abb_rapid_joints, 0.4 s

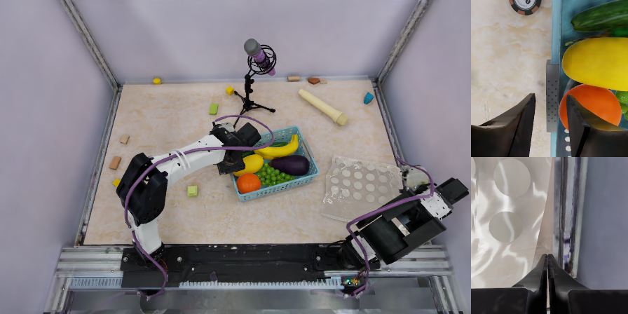R joints -61 75 35 -22 -15 -62, 147 -541 33, 43 -26 -87, 2 -96 29, 0. L joints -48 105 82 -56 -23 -61, 280 60 88, 39 13 -91, 29 -96 -2, 34. Camera -159 13 964, 48 3 -87, 0 -100 -3
T_ROB_R: MoveAbsJ [-61.3,75.2,34.8,-22.3,-15.1,-62.2], vmax, fine, tool0;
T_ROB_R: g_MoveTo 0.0;
T_ROB_L: MoveAbsJ [-47.5,105.0,82.1,-55.8,-22.7,-61.5], vmax, fine, tool0;
T_ROB_L: g_MoveTo 33.8;

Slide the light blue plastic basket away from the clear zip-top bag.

T_ROB_R: MoveAbsJ [-60.2,76.6,34.8,-22.1,-14.0,-60.9], vmax, fine, tool0;
T_ROB_L: MoveAbsJ [-47.3,105.9,81.5,-54.6,-22.2,-61.3], vmax, fine, tool0;
T_ROB_L: g_MoveTo 24.2;
